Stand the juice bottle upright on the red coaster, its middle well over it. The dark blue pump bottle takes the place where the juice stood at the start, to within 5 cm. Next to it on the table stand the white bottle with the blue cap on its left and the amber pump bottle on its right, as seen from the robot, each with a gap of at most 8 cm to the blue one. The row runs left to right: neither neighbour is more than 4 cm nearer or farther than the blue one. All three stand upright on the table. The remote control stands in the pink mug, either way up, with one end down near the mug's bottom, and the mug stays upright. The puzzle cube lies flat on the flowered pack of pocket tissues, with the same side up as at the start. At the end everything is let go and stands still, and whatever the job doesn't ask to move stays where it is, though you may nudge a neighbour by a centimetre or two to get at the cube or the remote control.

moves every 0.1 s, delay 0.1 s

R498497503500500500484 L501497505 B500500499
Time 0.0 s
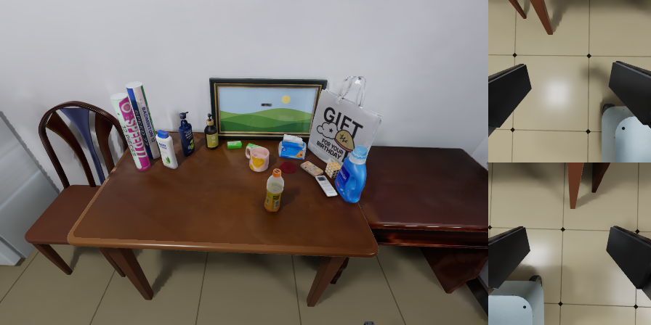C541 R602741307498591542600501501088e610648190 L400744287498590543600501502088e397643172 E500540

R501493507501500500484 L507491513
R500491509501500500494 L508490515
R501490509 L508490515502501499500
R501491508 L508491514
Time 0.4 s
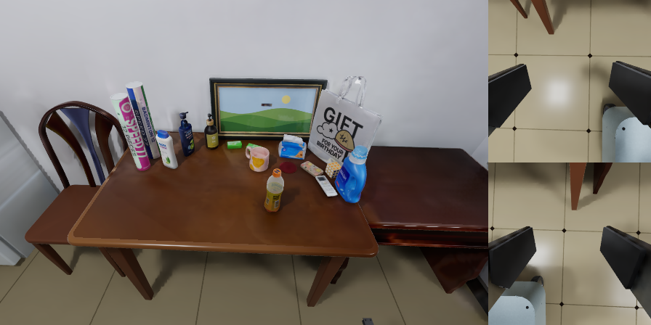C541 R600739310498591542600502502073e609648192 L400742290498591542600501502088e397644175 E500540

R496480517502499500500 L512481528503501500500
R490469526 L517470543504501500500
R488462531503499500500 L519463549505501499500
R488461530503498501500 L518463547504501499500
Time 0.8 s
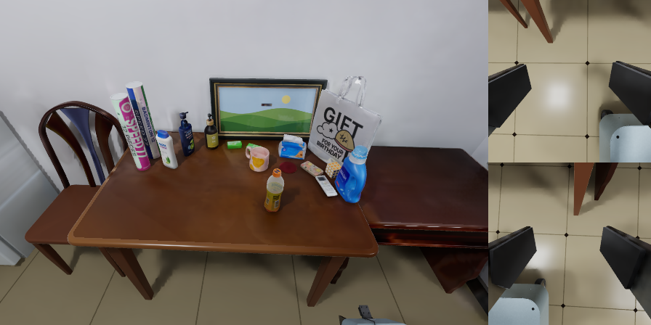C541 R595728319496590544600502503073e607649198 L404733304498589545600501502088e399647183 E500540

R489460528503498500500 L518461545504501500500
R490458528503499500500 L519458545505501500500
R490457525503499500500 L518458542504501499500
R491457524504499500500 L517457540504501499500
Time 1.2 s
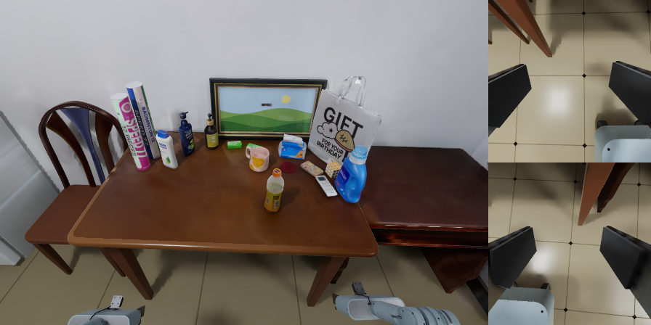C541 R589711330494588547600503506073e605650207 L410718321498588548600502501088e402650196 E500540

R491456521503499500500 L517454539505501499500
R491455519503499500500 L518452538504501499500
R491454519504499499500 L517451536504501499500
R491454517503500499500 L517450534505501499500
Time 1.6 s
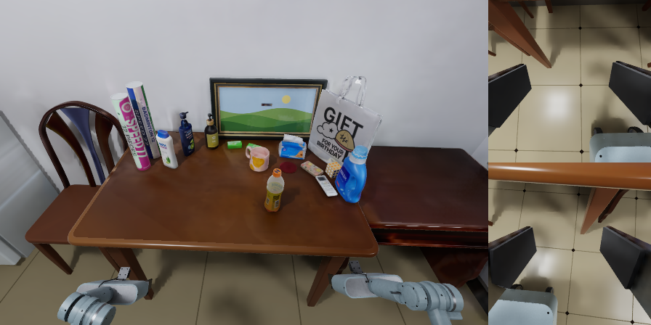C541 R583693338493586550600503509073e602650216 L415700335499586551600501500088e405651210 E500540

R492453514503500500500 L517449531505501500500
R493453513504499500500 L517448529504502500500
R494453510504499499500 L517446528504502499500e500495537
R494452508504500499500 L516445526505502499500e499494537
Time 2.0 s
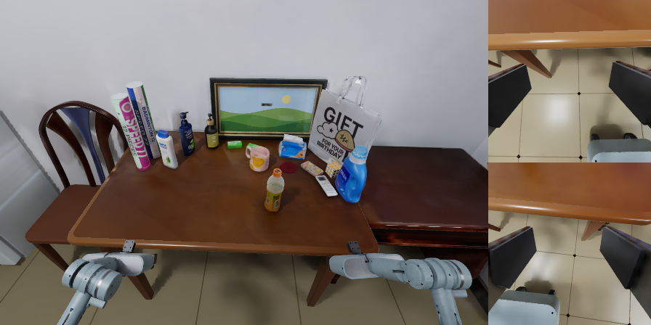C541 R578673342492585553599503511073e599649226 L421681346499584555600502499088e408650224 E500540

R493451506504501500500 L515444523505502499500
R494451504503500499500 L516444520505502499500
R495450501503500499500 L516443518505502499500
R495449500504501500500 L515443515504502499500e501488537
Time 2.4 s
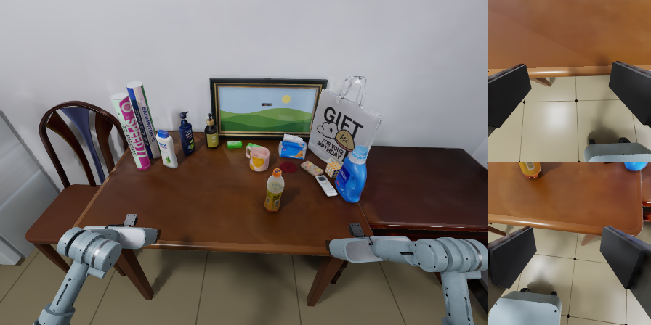C541 R575656343492583556599502511073e596647235 L425662354500581558600501498088e409647237 E500540

R495451497505501500500 L515442513505502499500e499486538
R495452494505501499500 L515441512505502499500
R496452491504501499500 L515441508505503499500
R496451489504501500500 L515440505505503499500
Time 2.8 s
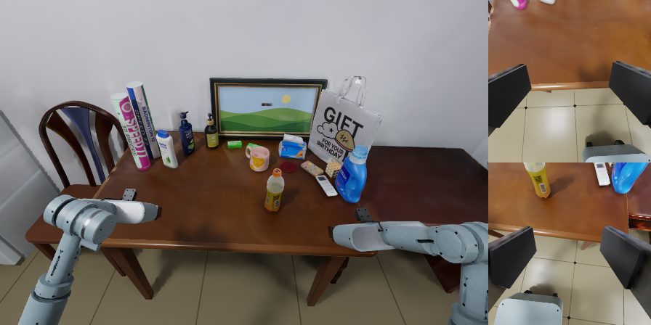C541 R571633340493580560599500511073e591643246 L430636359502578563600501495088e410640253 E500540

R498460490504501500500 L513451502504502499500e499482531
R499469491504501500500 L512459502504502499500e495484526
R501484495 L506477501503502500500
R503496499e495499501 L504491501
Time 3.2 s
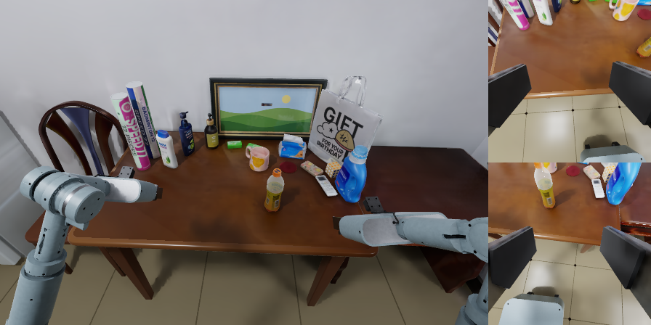C541 R569620336493577564599500511073e588640254 L434621359504575566600501493088e411635263 E500540

R504501500e496501498 L503497500
R503500500 L503498500
R503500500 L503498500
R503501500 L502499500
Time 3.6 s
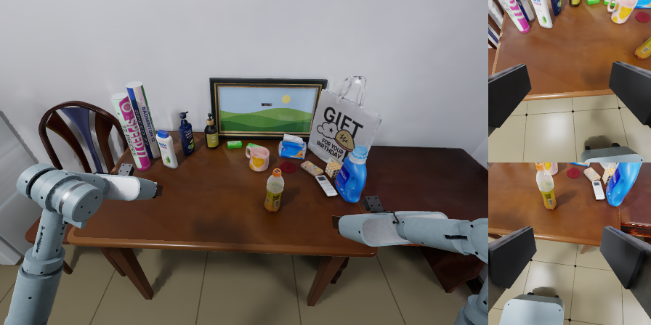C541 R568620336493577564599500511073e587640254 L434620359504575566600501493088e411634264 E500540

R503500500
R502500500
hold
hold
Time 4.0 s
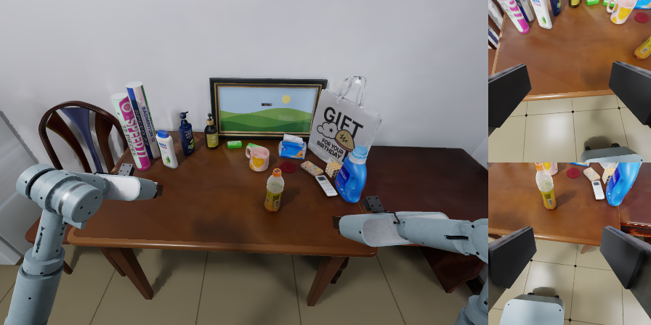C541 R569620336493577564599500511073e587640255 L434620359504575566600501493088e411634264 E500540

B505499500
B510499500
B514498500
B518498500
B519498500
B519498500
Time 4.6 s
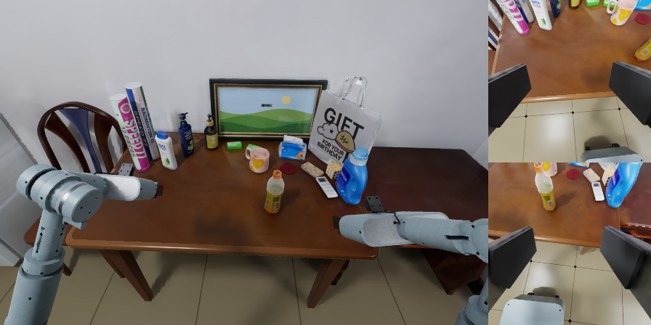C539 R566617338494577564600500509073e583636256 L432617364505575566600501491088e408631268 E500540

B520498500
B519498500
B520497500
B520497500
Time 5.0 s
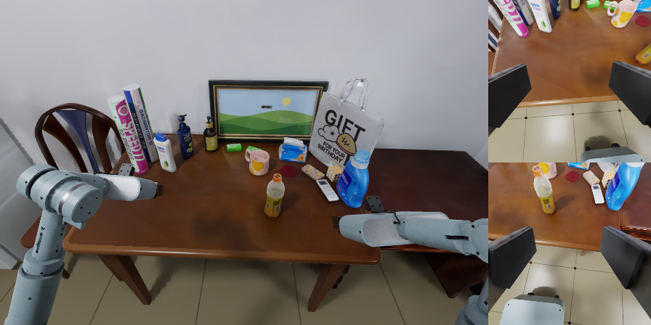C539 R565615337494577564600500508073e581635255 L431616364506575566600501491088e406630269 E500540

B520497500
B520497500
B519498500
B519498500
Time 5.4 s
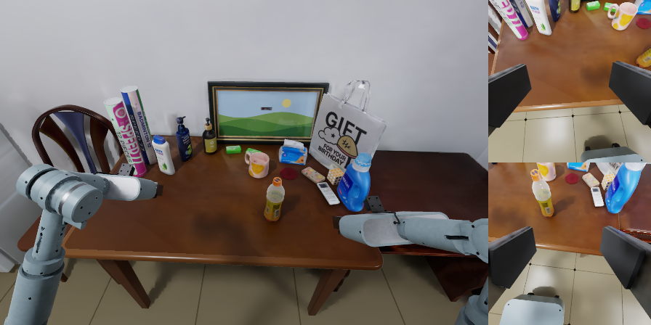C540 R567618338494577564600500509073e584638255 L432618363505575566600501491088e408632268 E500540

B519498500
B519498500
B520497500
B520497500
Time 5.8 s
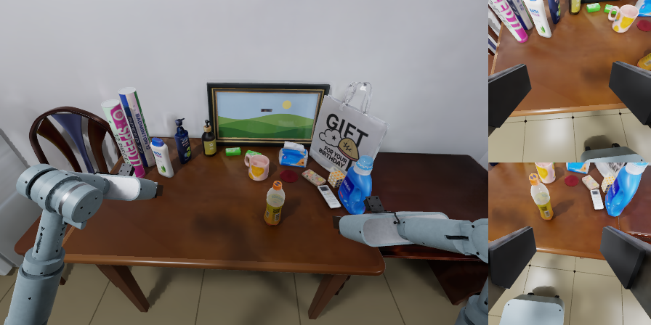C540 R567621338493577564599500511073e585640256 L433621361504575566600501493088e409635266 E500540

B520497500
B520498500
B519498500
B519498500
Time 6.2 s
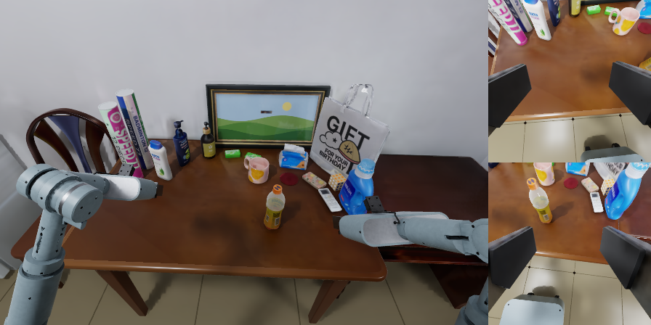C540 R562620334494577564600500509073e578639252 L427620360505575566600501491088e403634265 E500540

B519498500
B519497500
B520497500
B520497500
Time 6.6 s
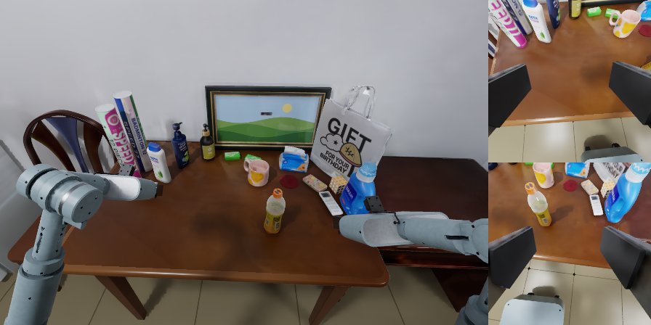C540 R565621340494577564600500509073e582641258 L431621366506575566600501491088e406635271 E500540

B520498500
B520498500
B519498500
B519497500
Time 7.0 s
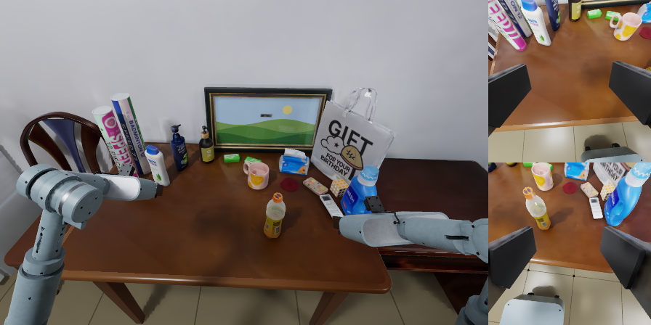C541 R568619336494577564600500509073e585639254 L433620361505575566600501491088e409634266 E500540

B519497500
B519497500
B520498500
B520498500
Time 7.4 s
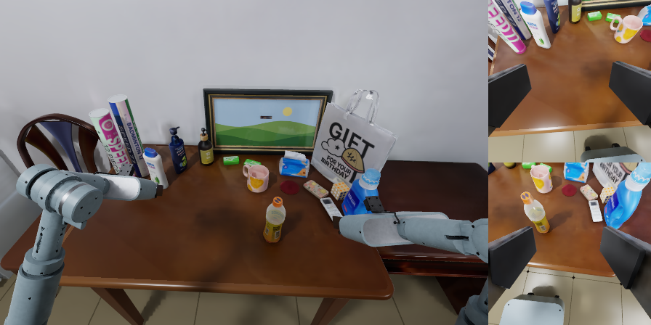C541 R571623337495577564600500508073e586642254 L437623364506575566600501490088e411637269 E500540

B520498500
B520498500
B519497500
B519497500
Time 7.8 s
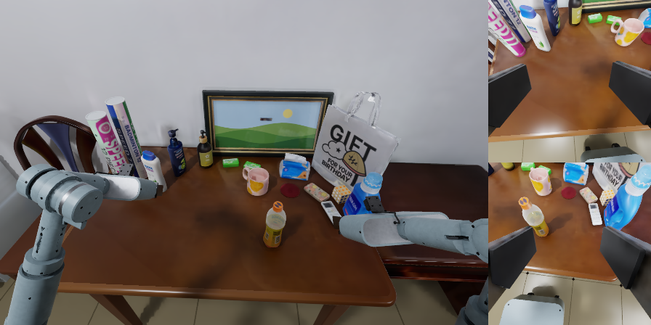C540 R566619340494577564600500509073e583638258 L432619365505575566600501491088e408633270 E500540

B519497500
B519498500
B520498500
B520498500
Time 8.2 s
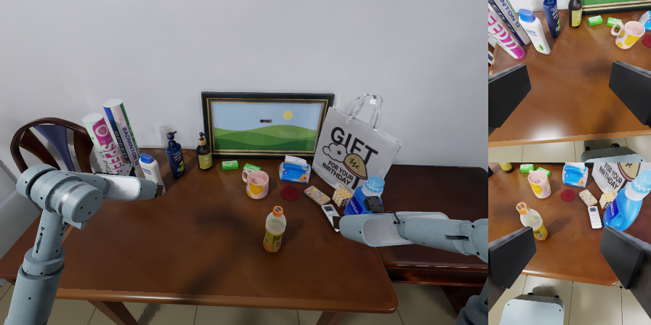C540 R568618337494577564600500509073e585638255 L433618362505575566600501491088e409633267 E500540

B520498500
B520497500
B519497500
B519497500
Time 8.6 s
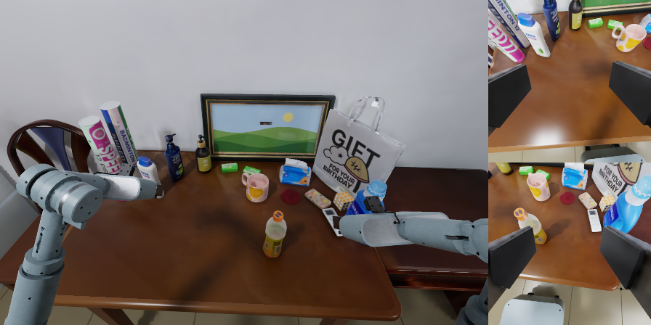C540 R568617341494577564600500509073e584637259 L434617367506575566600501491088e409631272 E500540

B519497500
B520498500
B520498500
B520498500
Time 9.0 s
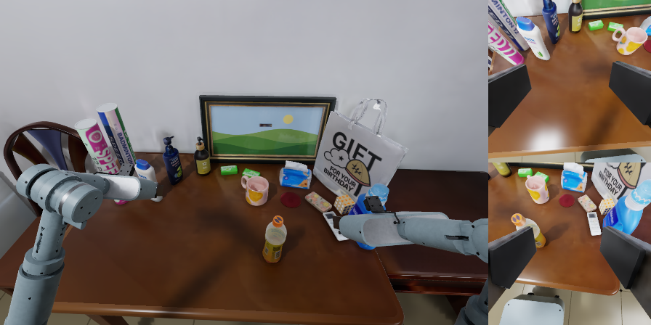C540 R565618338494577564600500510073e583638255 L431619362505575566600501492088e407633267 E500540

B520498500
B519497500
B519497500
B519497500
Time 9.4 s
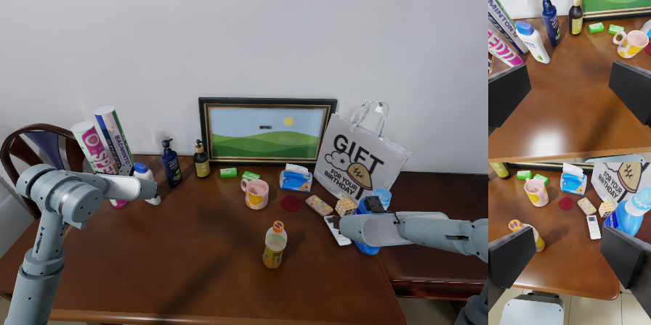C540 R568618337494577564600500509073e584638254 L434618363506575566600501491088e408632268 E500540

B519498500
B520498500
B520498500
B520498500
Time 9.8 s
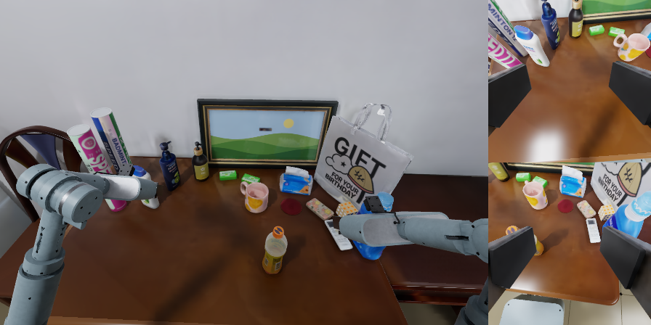C540 R565619340495577564600500508073e581638257 L432619367506575566599501490088e406633272 E500540

B520497500
B519497500
B519497500
B519498500
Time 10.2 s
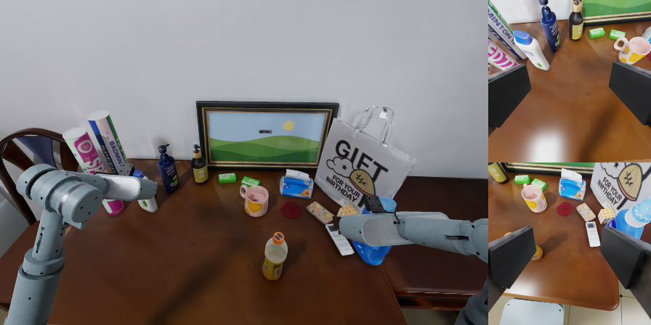C540 R567619337494577564600500509073e584639255 L433619363506575566600501491088e408633268 E500540

B519498500
B520498500
B520498500
B520497500
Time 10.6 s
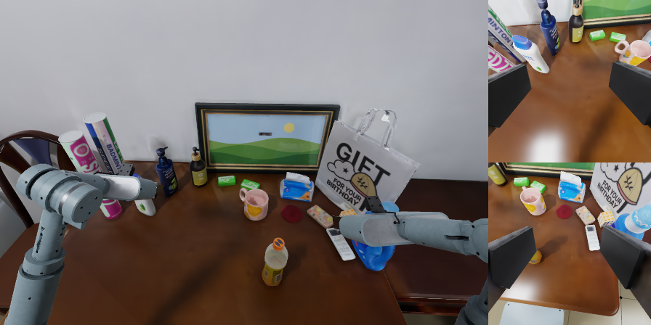C540 R565623338494577564600500509073e582642255 L430623363505575566600501492088e406637268 E500540

B520497500
B519497500
B519497500
B519498500
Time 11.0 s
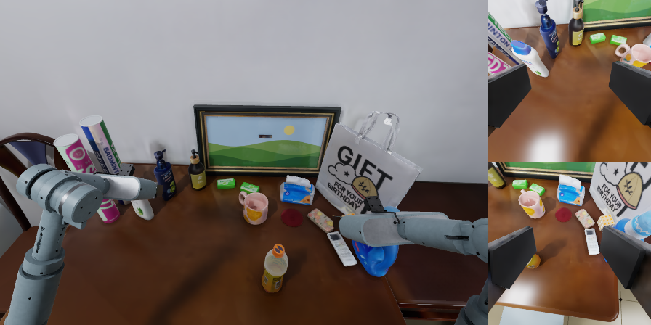C539 R563617339493577564599500511073e582636257 L428617362504575566600501493088e406631266 E500540

B519498500
B520498500
B520498500
B520497500
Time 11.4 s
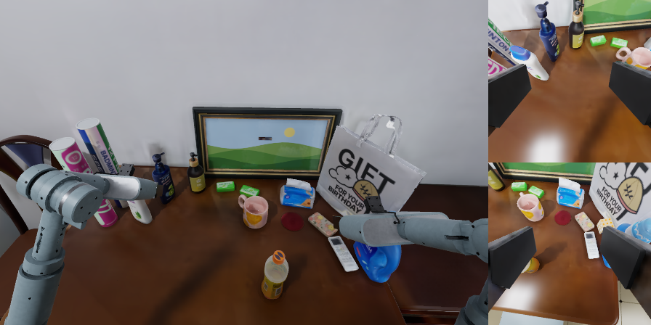C540 R565619334494577564600500509073e582639252 L431620360505575566600501492088e406634264 E500540

B520497500
B519497500
B519498500
B519498500
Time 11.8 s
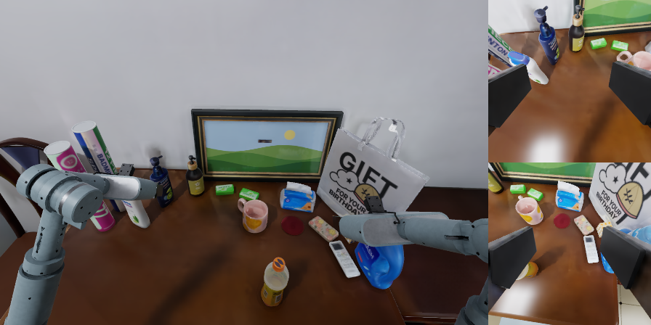C540 R569620341494577564600500509073e586640258 L435621366506575566600501491088e410635271 E500540

B519498500
B520498500
B520497500
B520497500
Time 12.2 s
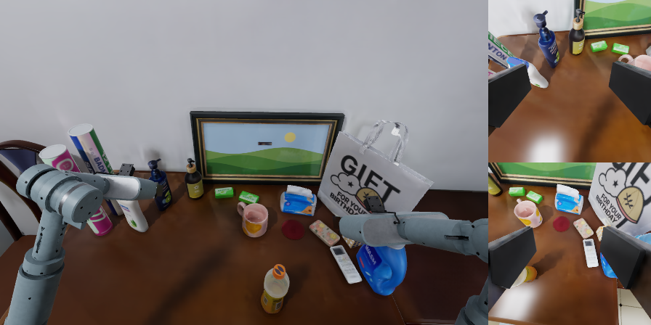C540 R567619338493577564599500510073e585639256 L433620362505575566600501492088e409634266 E500540

B520497500
B519498500
B519498500
B519498500
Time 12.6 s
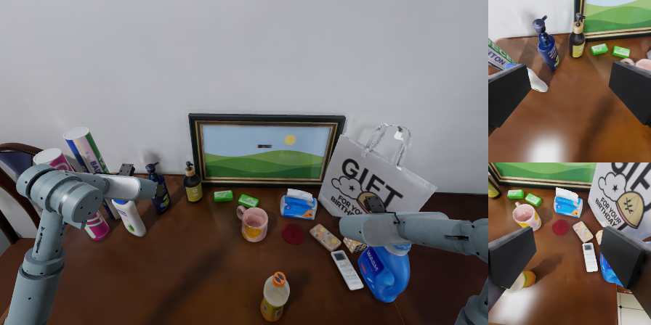C539 R565617340494577564600500509073e582637257 L431618365505575566600501492088e407632269 E500540

B519497500
B520497500
B520497500
B520498500
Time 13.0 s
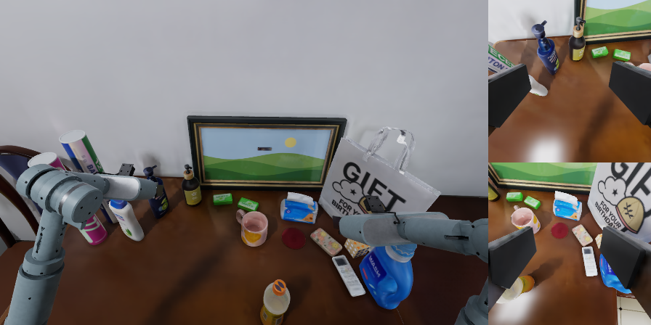C540 R566618338494577564600500509073e583638255 L432618364506575566600501491088e407632269 E500540

B520498500
B519498500
B519498500
B519497500
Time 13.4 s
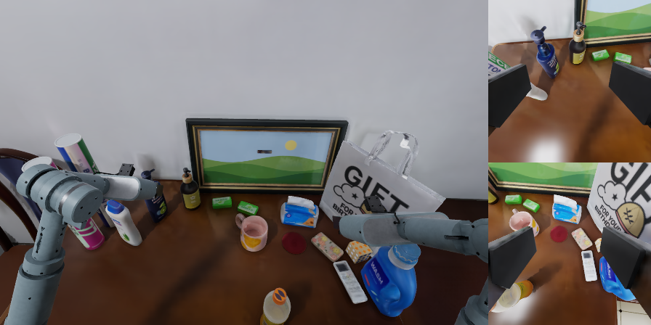C540 R562617338494577564600500509073e579637256 L428617364506575566600501491088e403631269 E500540

B519497500
B520497500
B515498500
B510499500
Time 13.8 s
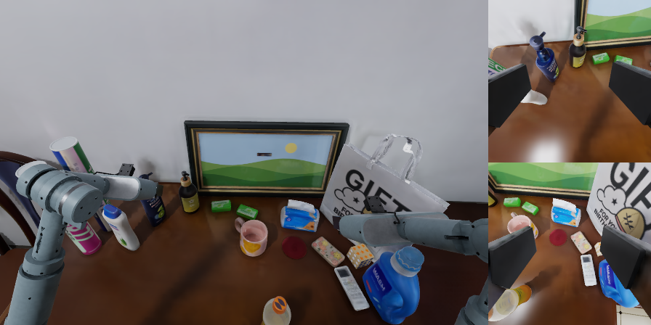C540 R567618339494577564600500508073e583638256 L433618365506575566600501491088e407633269 E500540

B505499500
hold
hold
E500585
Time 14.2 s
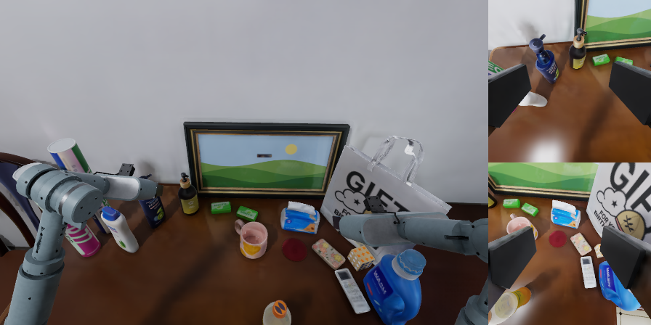C540 R567618337494577564600500508073e583638255 L433619364506575566600501491088e407633269 E500544

E500585
E500544
E500508
hold
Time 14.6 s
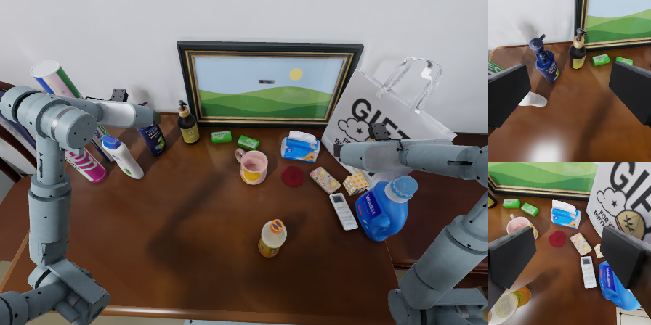C556 R564614337493577564600500510073e582633255 L430614361505575566600501492088e406628265 E500557

hold
R500502501499501501500e499500501
R501507504498504502500e499500500
R504514508496509503500e498500500
R506521511494513503500e497500500
R506527513493516504500e496500499
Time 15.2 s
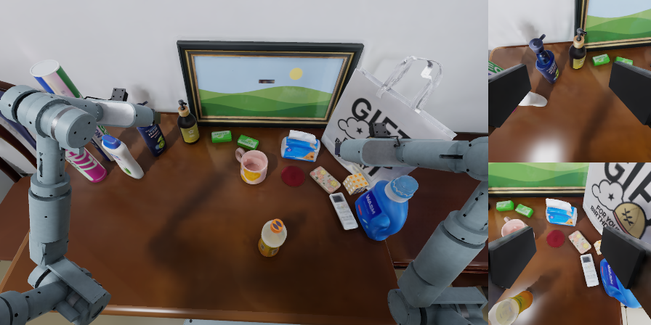C557 R567619340499580560600504496073e581633254 L430614361505575566600501492088e406628265 E500557

R508533514493519504500e495500498
R510538514492522503500e495500498
R511542513492524502500e494500499
R512544511494526500500e494500498
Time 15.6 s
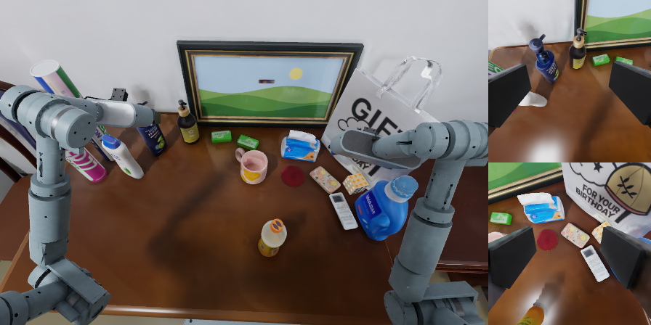C557 R572635346513586549593507463073e579633254 L430614361505575566600501492088e406628265 E500557

R514546508495526498500e494501497
R515546506496526496500e493500498
R516545504498525494500e493500498
R516543502500524493500e493500497
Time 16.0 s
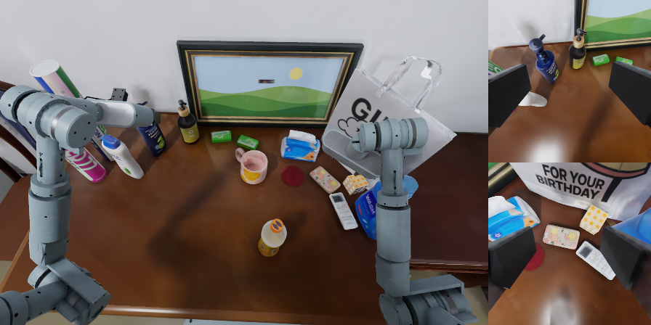C557 R578654349534587535571500430073e577633253 L430614361505575566600501492088e406628265 E500557

R517540499501522491500e494500498
R517535498503519490500e494500498
R516531497504517490500e494500498
R514526497505514490500e494500499
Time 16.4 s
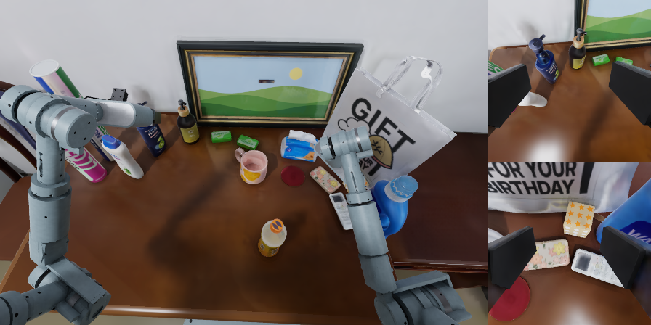C557 R586669349555579525546496411073e574633252 L430614361505575566600501492088e406628265 E500557

R512521498505511490500e495500499
R510518497505509492500e496500499
R508513498505507493500e497500499
R506509499503505495500e497500500
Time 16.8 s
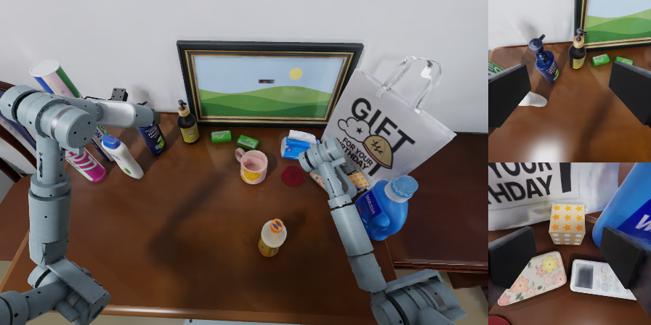C557 R591676348568569522532499405073e573633252 L430614361505575566600501492088e406628265 E500557

R503505499502502497500e498500500
Re500500499
hold
hold
